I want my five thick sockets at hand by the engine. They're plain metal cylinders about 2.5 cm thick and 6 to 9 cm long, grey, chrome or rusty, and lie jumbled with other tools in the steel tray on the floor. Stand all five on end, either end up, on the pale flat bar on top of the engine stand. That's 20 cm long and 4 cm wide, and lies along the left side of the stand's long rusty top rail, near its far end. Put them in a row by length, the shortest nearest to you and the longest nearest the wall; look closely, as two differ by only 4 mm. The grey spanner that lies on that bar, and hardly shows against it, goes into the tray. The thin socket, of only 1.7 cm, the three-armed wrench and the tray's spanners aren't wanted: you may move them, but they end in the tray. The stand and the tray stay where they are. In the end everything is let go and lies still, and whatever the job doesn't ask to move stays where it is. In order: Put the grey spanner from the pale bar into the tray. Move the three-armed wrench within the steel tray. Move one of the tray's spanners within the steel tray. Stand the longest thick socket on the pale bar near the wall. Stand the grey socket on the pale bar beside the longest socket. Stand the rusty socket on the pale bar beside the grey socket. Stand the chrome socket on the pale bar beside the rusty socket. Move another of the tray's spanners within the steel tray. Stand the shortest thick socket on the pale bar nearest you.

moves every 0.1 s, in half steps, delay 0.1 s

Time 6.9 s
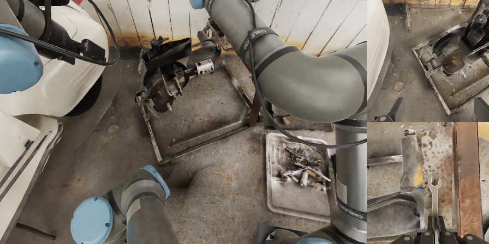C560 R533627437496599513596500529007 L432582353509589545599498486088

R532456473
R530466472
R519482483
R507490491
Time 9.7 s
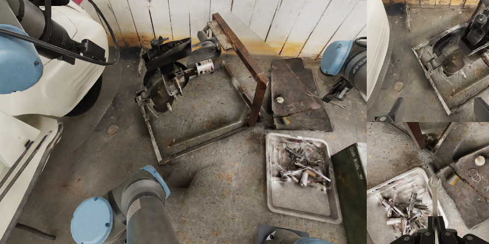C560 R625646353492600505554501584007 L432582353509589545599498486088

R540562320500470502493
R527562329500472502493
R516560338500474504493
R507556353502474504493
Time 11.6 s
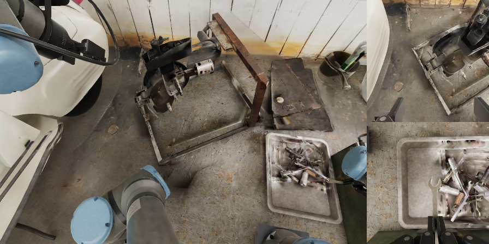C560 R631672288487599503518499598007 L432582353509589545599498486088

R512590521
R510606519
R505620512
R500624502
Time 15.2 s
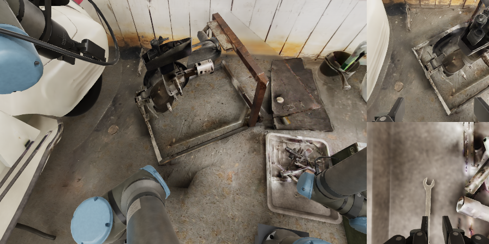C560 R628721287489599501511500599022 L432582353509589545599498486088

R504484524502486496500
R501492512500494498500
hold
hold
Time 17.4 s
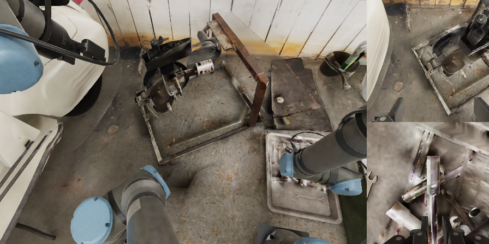C560 R624720314501600500477500597022 L432582353509589545599498486088

R500506500
R500506500
R500506500
R500506500
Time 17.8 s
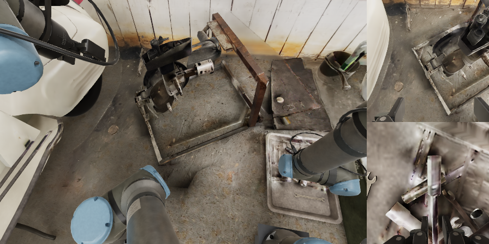C560 R624721314501600500477500597022 L432582353509589545599498486088

R500506500
R500504500
R500506500
R500506500
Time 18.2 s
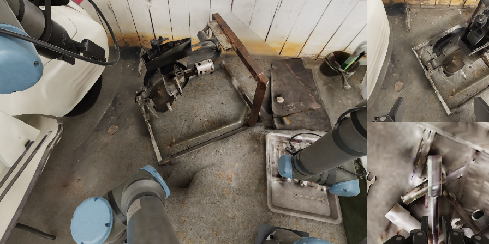C560 R624722314501600500477500597022 L432582353509589545599498486088

R500506502
R500506502
R500506502
R500506500
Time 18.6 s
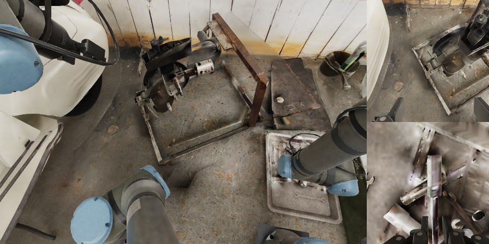C560 R624723314501600500477500597022 L432582353509589545599498486088

R500506500
R500506500
R500506500
R500504500
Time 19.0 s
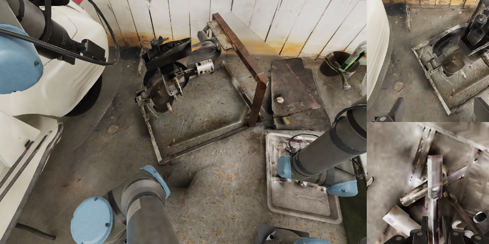C560 R624724314501600500477500597022 L432582353509589545599498486088

R500504500
R500504502
R500504502
R500504502
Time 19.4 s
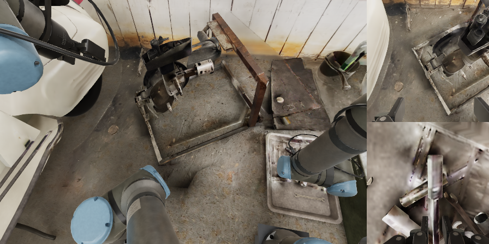C560 R624725314501600500477500597022 L432582353509589545599498486088

R500504500
R500504500
hold
hold
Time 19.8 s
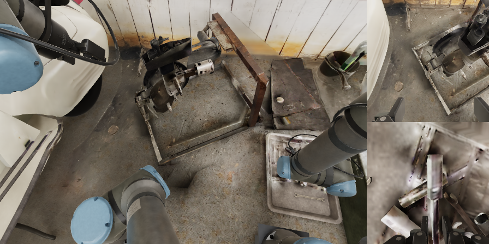C560 R624725314501600500477500597022 L432582353509589545599498486088

hold
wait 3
R498500500500500498478
R498500500500500498478
R498500500500500498480
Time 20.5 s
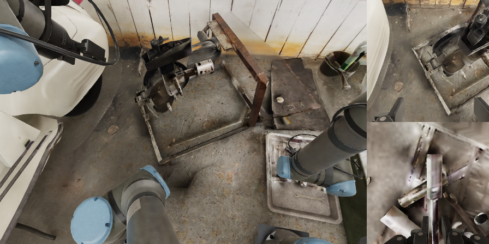C560 R624725314502600500477500597015 L432582353509589545599498486088

R500500498500500500490
R500486498500500500490
R500472498500500502490
R500462498
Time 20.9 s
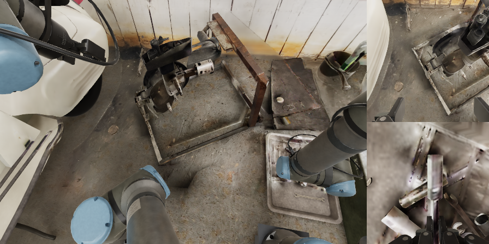C560 R623724314502600500477501597010 L432582353509589545599498486088

R498464498500504502490
R491470493500516502490
R487474489502526502490
R483474483502536502490
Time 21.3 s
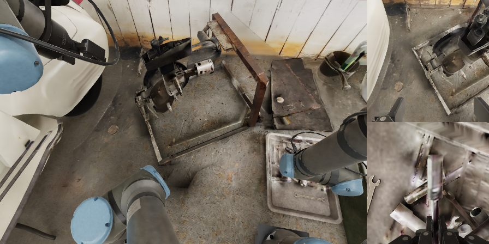C560 R623719313500600500483500599010 L432582353509589545599498486088

R481472481502538502490
R477470482500542502490
R476472480500542502490
R476472480500542502490
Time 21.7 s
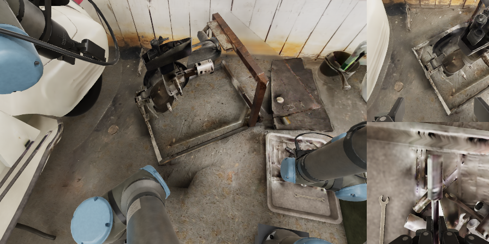C560 R619714309499600500508500600010 L432582353509589545599498486088

R478472478502540502490
R476472480502540502490
R476472480502542504490
R477474482500540504490
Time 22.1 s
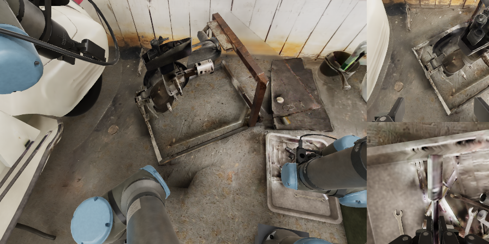C560 R615709305498600502533499594010 L432582353509589545599498486088

R479474482500538502490
R483480485500530502490
R487482489502524502490
R494492494500512502490
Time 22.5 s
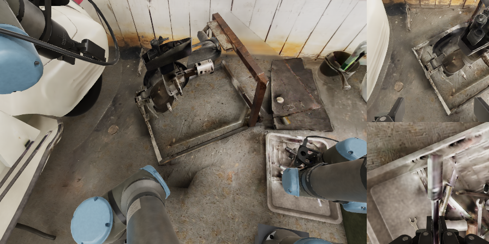C560 R611705302496600502553500585010 L432582353509589545599498486088

R498494498
hold
hold
hold
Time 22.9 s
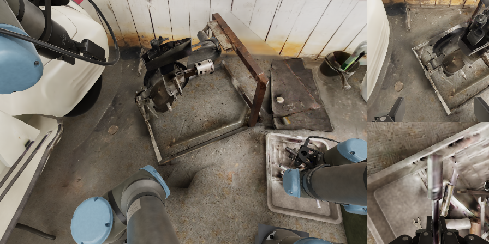C560 R611704301496600502557501582010 L432582353509589545599498486088

hold
R498502502502502498490
R496510504500512500490
R492524507500524502490
R488536507498538504490
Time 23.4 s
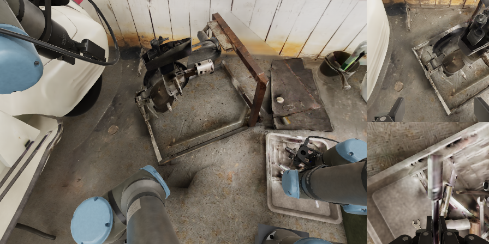C560 R610705302496600503560500580010 L432582353509589545599498486088

R487546507498548504490
R484552505496554504490
R482554503496558504490
R480556502496558504490
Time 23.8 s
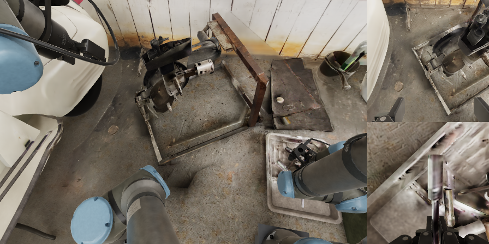C560 R608713303494600503581503558010 L432582353509589545599498486088

R480554498496556504490
R481550493494552504490
R485542493496546504490
R490532495496536502490
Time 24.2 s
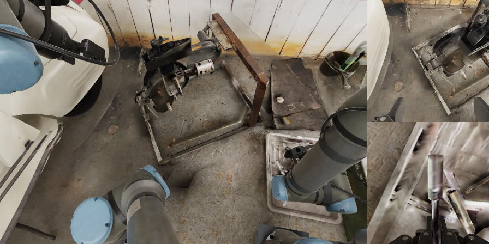C560 R605722303493600503596506527010 L432582353509589545599498486088

R494522494498522502490
R496510496498508500490
R498504498
hold
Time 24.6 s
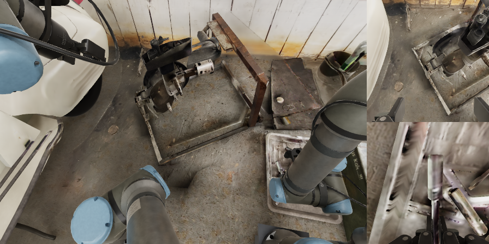C560 R603726302492600503599507515010 L432582353509589545599498486088

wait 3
R500504498
R500504500
R500506500
R500504502
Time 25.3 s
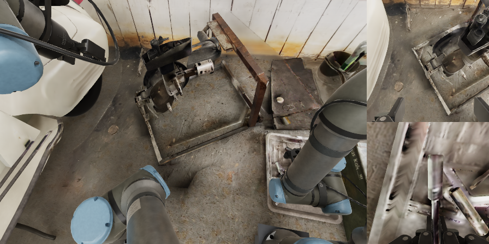C560 R603727302492600503599507515010 L432582353509589545599498486088

R500504502
R500504502
R500504502
R500504502
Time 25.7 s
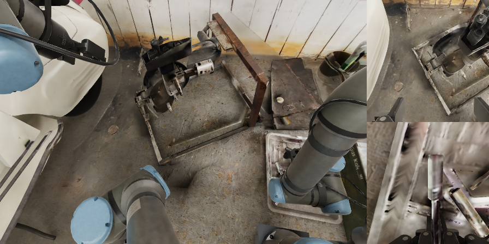C560 R603727302492600503599507515010 L432582353509589545599498486088

R500504502
R500504502
R500504500
hold
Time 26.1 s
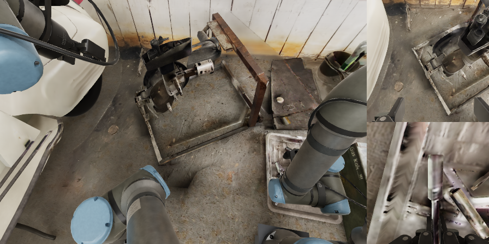C560 R603728302492600503599507515010 L432582353509589545599498486088

hold
hold
hold
R500500502500500500516
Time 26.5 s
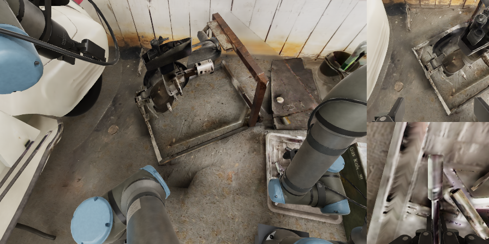C560 R603728302492600503599507515010 L432582353509589545599498486088

R500500502500500500516
R500500500500500500516
R500500500500500500507
R500482500
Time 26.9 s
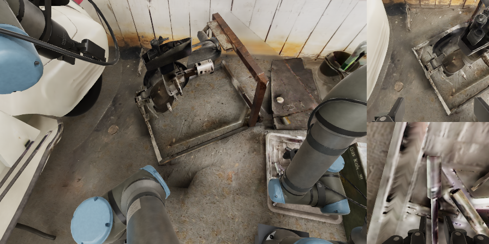C560 R603728302492600503599507515026 L432582353509589545599498486088

R500466500
R508456503496502498500
R514462505492504497500
R527466512483508493500
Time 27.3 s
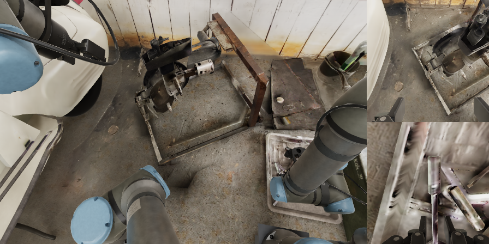C560 R604723302493600501599507514026 L432582353509589545599498486088

R533470515477512492500
R533476515479512492500
R527480512483510493500
R514490505492504497500
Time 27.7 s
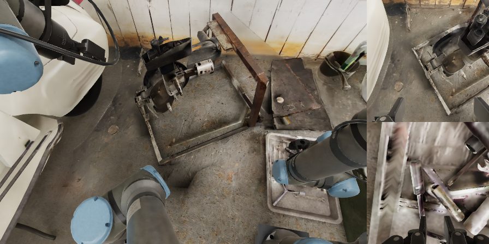C560 R609718304497599489600503507026 L432582353509589545599498486088

R506494506
hold
hold
R513504509498502500500
R542512531494504498500
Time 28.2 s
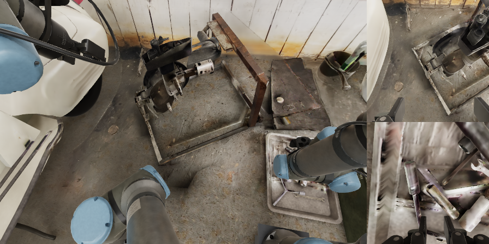C560 R611717305498599486600503506026 L432582353509589545599498486088

R586520554486506495500
R621524565480508496500
R637522560478508496500
R626516544480508498500
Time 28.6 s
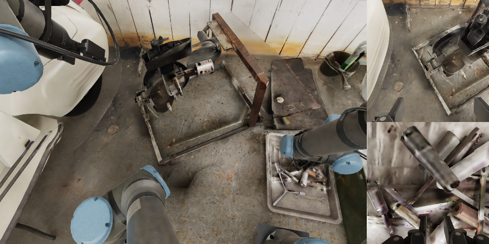C560 R627720315500597477600501502026 L432582353509589545599498486088

R588510525486506499500
R543504511492502501500
R510502499
hold
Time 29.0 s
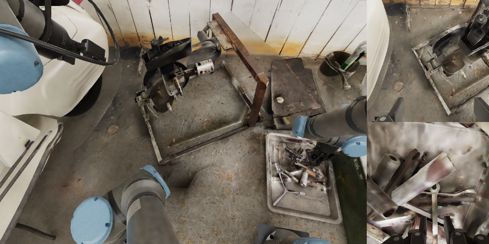C560 R641722320500595470600500498026 L432582353509589545599498486088

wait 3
R500502500
R500504500
R500506500502500500500
R500506500
R500506500
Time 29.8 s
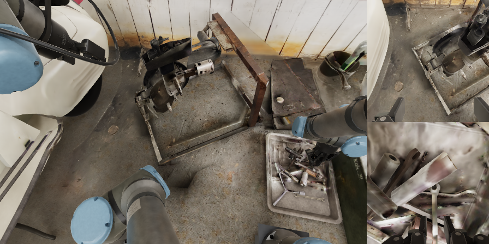C560 R641722319500595470600500499026 L432582353509589545599498486088

R500506498
R500506500
R500506500502498500500
R500506500
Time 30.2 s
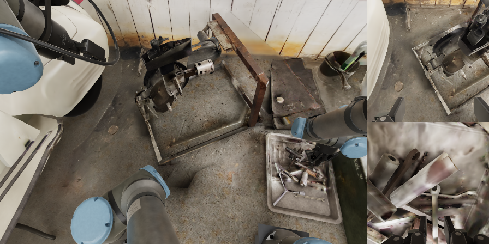C560 R641723319500595470600500499026 L432582353509589545599498486088

R500506498
R500506500
R500506500
R500506500
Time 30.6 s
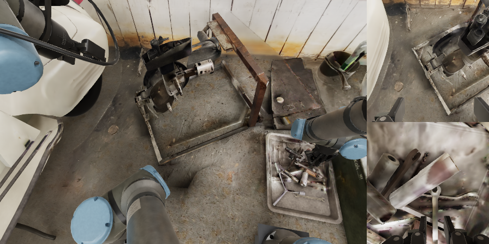C560 R641724319500596471600500500026 L432582353509589545599498486088

R500506500
R500506500
R500504500
R500504500
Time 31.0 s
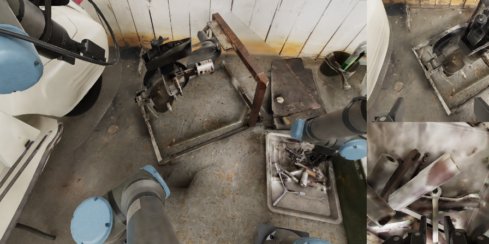C560 R641725319500596471600500500026 L432582353509589545599498486088

R500506502
R500506502
R502506502
R502504500
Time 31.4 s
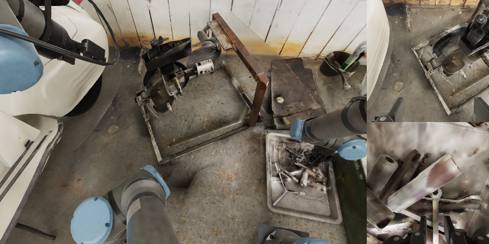C560 R641726319500596471600500500026 L432582353509589545599498486088

R502504500
R500504500
hold
hold
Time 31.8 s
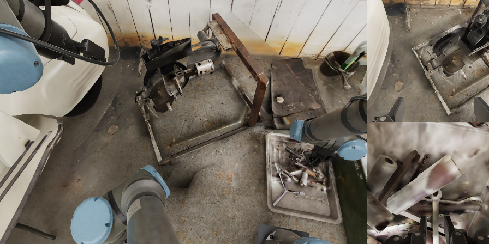C560 R641727319500596471600500500026 L432582353509589545599498486088

R500502500
R500504500
R500504500
hold
hold
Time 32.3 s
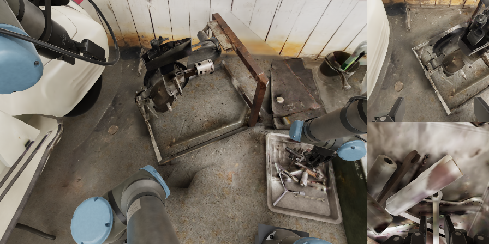C560 R641727319500596471600500500026 L432582353509589545599498486088

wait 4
R500500500500500500474
R500500500500500500474
R500500500500500500475
R500500500500500500486
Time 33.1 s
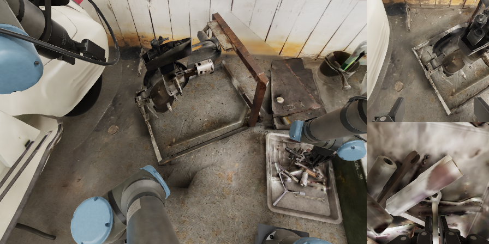C560 R641727319500596471600500500013 L432582353509589545599498486088

R500500500500500500486
R500500500500500500486
R500484500
R500468500
R495454490504500500490
R492452481508500499490
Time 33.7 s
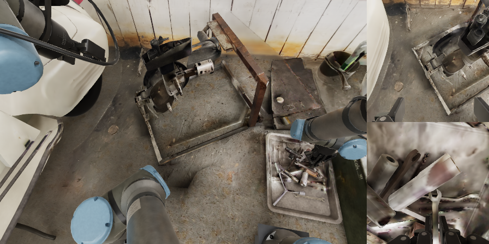C560 R641724319500596471600500500013 L432582353509589545599498486088

R482448453522500500490
R477444436530500502490
R475450432532500502490
R480458445526500502490
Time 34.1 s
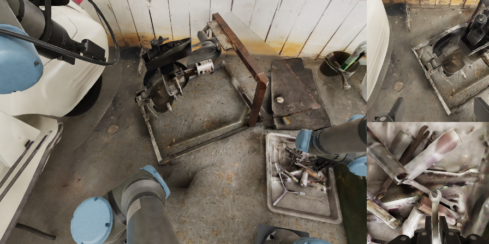C560 R637715310500599484600500500013 L432582353509589545599498486088

R488478471514500501490
R495488488
hold
hold
